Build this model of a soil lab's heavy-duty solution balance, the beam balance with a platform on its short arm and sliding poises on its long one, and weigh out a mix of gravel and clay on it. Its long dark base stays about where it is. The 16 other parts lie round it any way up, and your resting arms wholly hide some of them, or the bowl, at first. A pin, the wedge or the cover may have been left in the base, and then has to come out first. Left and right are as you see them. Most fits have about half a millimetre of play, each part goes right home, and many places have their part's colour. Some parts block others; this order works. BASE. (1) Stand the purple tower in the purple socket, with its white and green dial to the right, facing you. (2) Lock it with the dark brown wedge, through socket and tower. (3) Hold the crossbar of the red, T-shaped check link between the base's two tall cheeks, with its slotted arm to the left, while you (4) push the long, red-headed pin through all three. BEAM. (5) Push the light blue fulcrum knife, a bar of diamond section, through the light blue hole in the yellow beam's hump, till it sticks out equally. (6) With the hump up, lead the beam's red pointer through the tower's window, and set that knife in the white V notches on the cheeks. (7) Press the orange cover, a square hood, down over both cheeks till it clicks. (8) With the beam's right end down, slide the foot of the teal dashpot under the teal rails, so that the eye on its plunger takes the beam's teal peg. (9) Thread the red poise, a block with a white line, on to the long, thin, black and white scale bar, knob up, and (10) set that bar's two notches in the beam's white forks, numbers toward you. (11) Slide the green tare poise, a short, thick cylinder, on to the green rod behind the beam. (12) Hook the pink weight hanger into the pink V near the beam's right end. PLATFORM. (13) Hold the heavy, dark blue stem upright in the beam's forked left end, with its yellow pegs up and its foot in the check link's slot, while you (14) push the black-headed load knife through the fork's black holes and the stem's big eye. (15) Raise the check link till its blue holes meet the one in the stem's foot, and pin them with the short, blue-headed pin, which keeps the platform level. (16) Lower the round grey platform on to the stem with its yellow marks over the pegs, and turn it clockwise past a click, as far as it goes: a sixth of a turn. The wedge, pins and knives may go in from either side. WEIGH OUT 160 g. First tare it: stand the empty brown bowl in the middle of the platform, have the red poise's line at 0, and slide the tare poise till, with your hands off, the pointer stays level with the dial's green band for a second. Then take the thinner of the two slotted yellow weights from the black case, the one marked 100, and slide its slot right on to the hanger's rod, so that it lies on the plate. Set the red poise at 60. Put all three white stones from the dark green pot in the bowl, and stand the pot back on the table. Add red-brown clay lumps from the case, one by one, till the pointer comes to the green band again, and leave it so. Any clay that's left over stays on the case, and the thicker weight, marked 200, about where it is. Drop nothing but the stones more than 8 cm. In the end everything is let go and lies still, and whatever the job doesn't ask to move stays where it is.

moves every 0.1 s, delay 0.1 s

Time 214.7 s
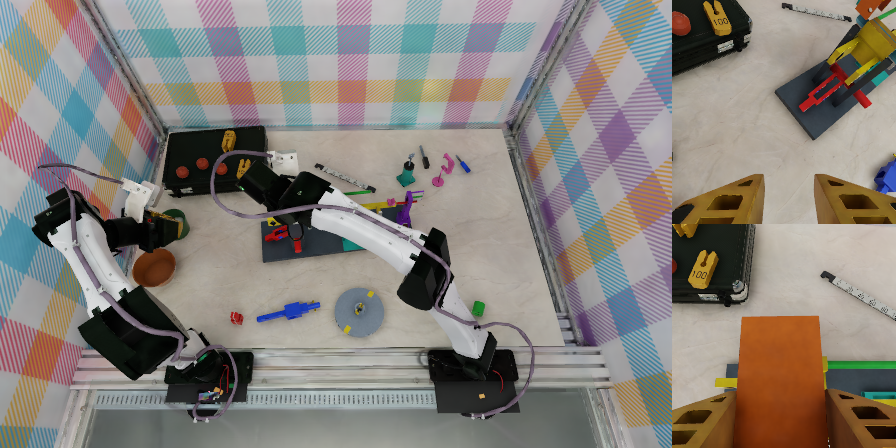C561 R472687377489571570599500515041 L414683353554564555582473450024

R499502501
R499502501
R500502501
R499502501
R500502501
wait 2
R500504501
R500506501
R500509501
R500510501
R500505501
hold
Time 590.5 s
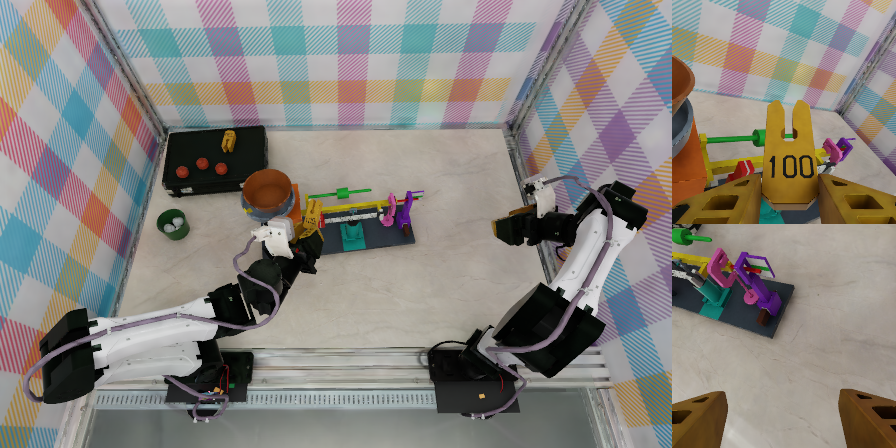C561 R588684355445564554582526552057 L488680349539508592587463467027

L510526499502494505490
L511520498503494503490
L518528497503495505490
L512523498502496505490
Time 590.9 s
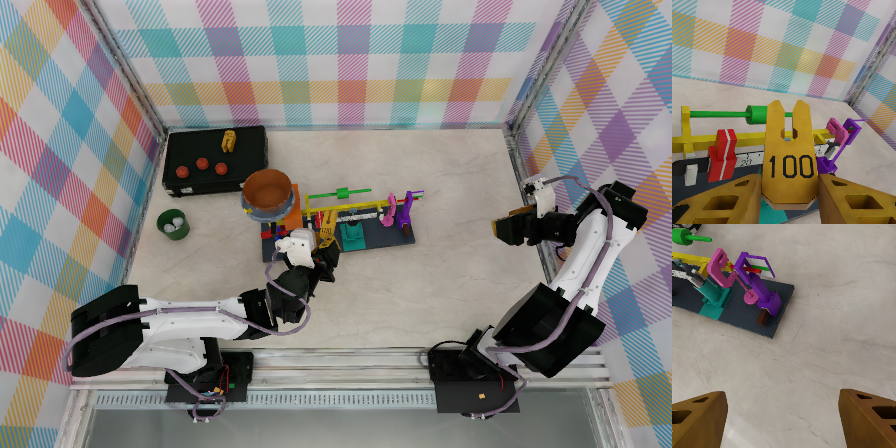C561 R588684355445564554582526552057 L495690348535510593590468470027

L512517499503495504490
L516515499503495503490
L523522498502495505490
L516517499502496504490
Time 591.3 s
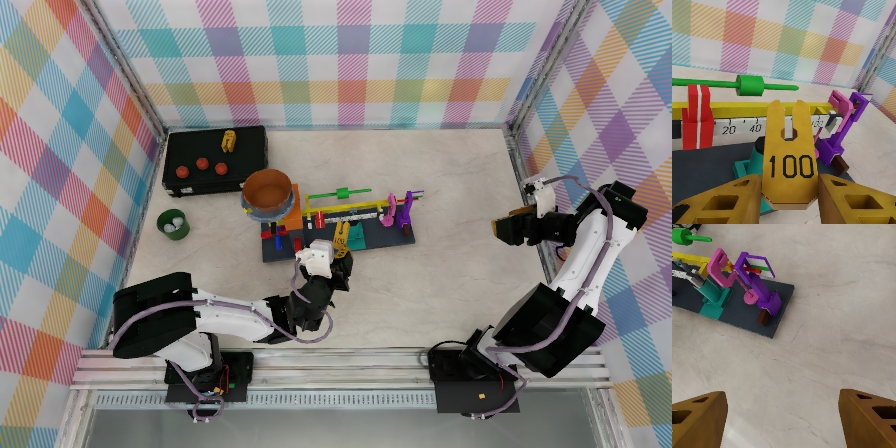C561 R588684355445564554582526552057 L504701347532512594592474472027

L515515499502495504490
L517517499502494504490
L524524498502495506490
L515521498501496506490
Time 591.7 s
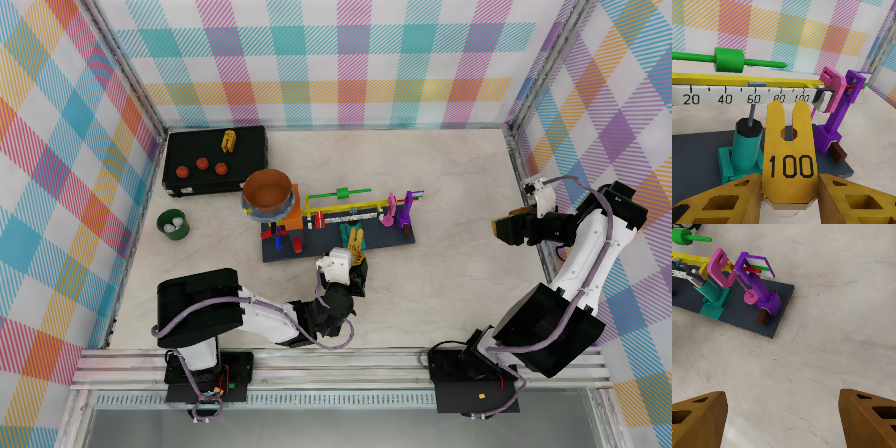C561 R588684355445564554582526552057 L511707347529512595594476474027

L514521503501495506490
L516521506501494506490
L524527508501493508490
L515524505500495509490
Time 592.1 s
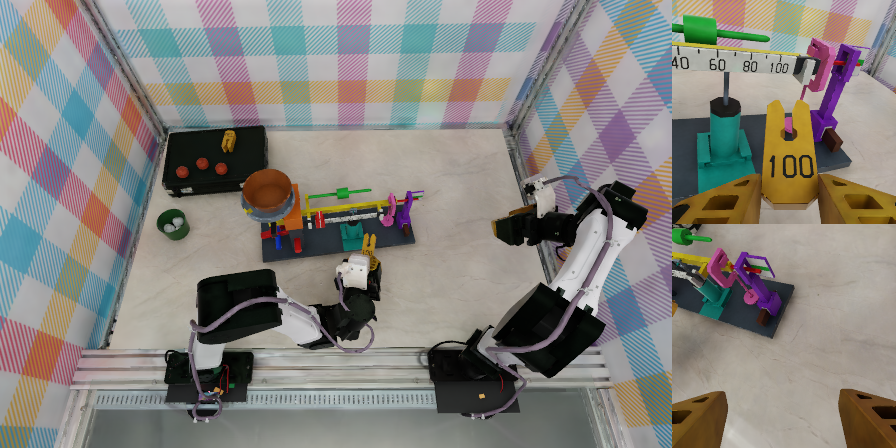C561 R588684355445564554582526552057 L519714348526512596595480477027

L510520511499494510490
L508518518498493512490
L508520522498492513490
L503524523497493515490
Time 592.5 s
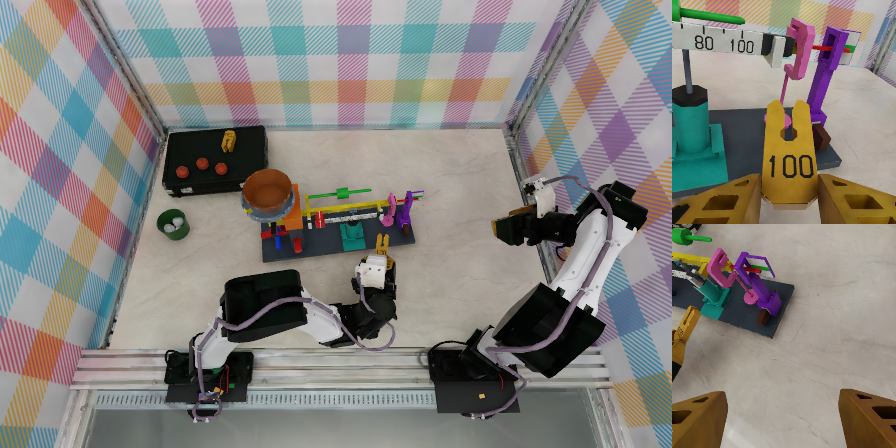C561 R588684355445564554582526552057 L529718351522512597596481480027

L497525523497492516490
L497523522497492516490
L498522520497493515490
L496521518497494514490
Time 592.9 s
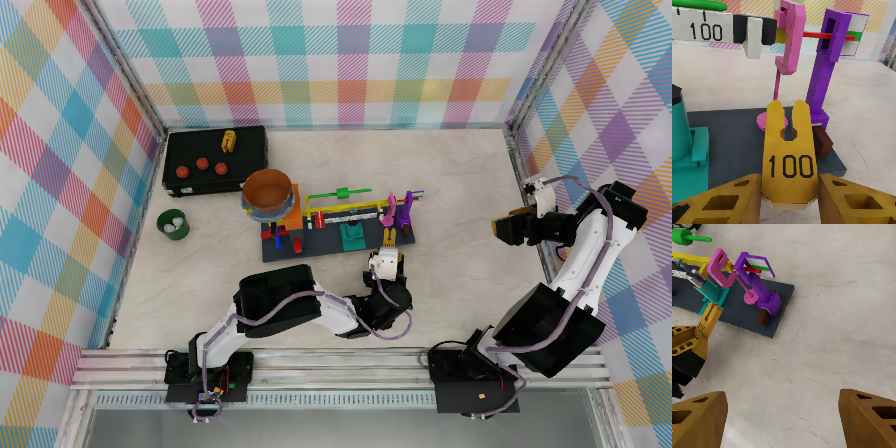C561 R588684355445564554582526552057 L533721356517514597598486485027

L494521518497494514490
L493520518497494514490
L492520518498494513490
L489520517498495512490
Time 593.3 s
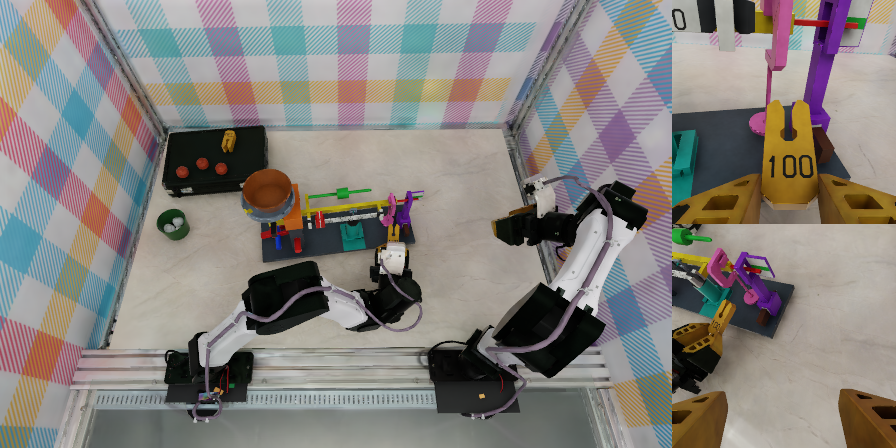C561 R588684355445564554582526552057 L536723360514516598599490488027

L487520516498496511490
L487518514498497510490
L489516514498498510490
L492514513498499509490
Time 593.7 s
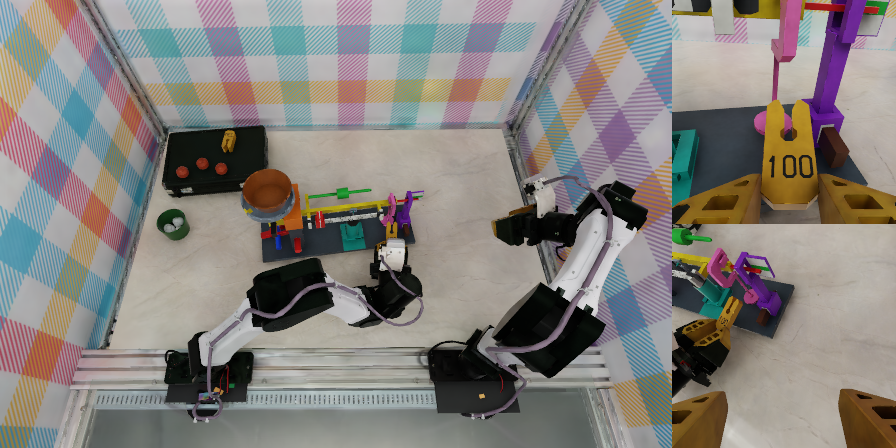C561 R588684355445564554582526552057 L535726363511517598599492491027

L493514514498499508490
L494513512498499508490
L495512509498500507490
L495510506498501507490
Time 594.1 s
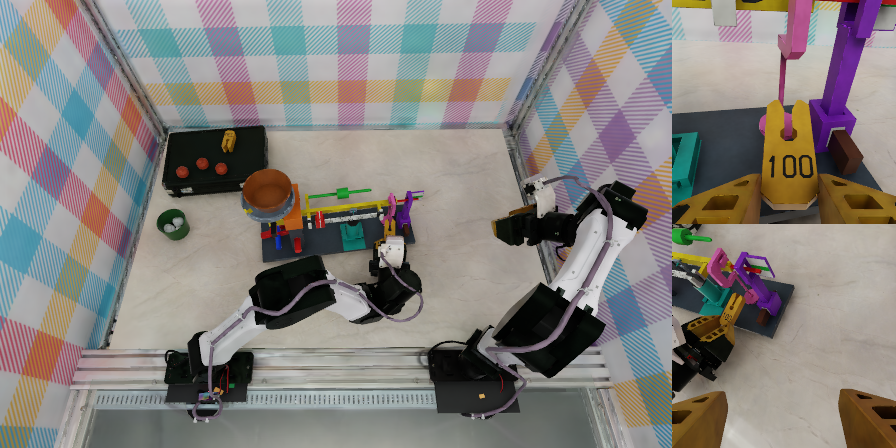C561 R588684355445564554582526552057 L534728366509517598599493492027

L495510505498501507490
L495509505498501507490
L494509505498500507490
L494509505498500506490
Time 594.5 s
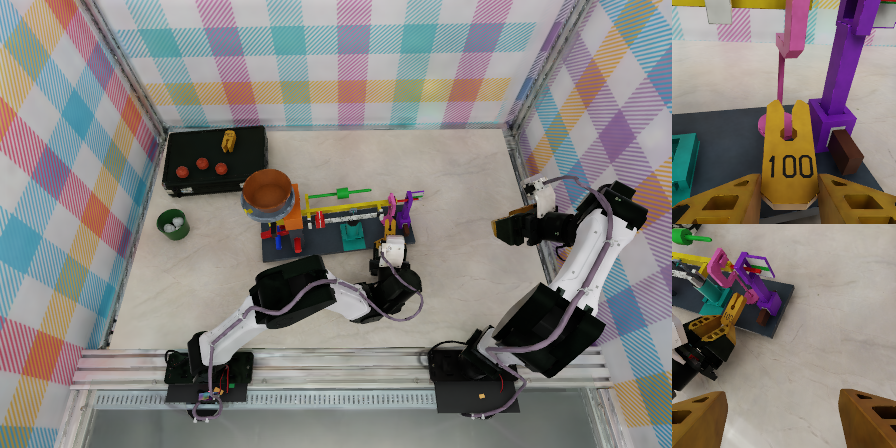C561 R588684355445564554582526552057 L534728366509517598599494492027

L495509503499500506490
L497508500499500505490
L498506499499501504490
L498504499
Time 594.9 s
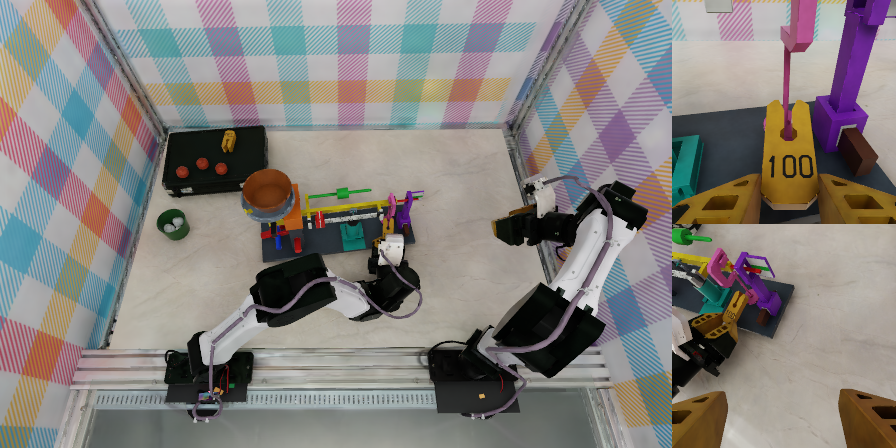C561 R588684355445564554582526552057 L533729368508518598600498492027

L499502499
L498501499
L498501499
L498501499
hold
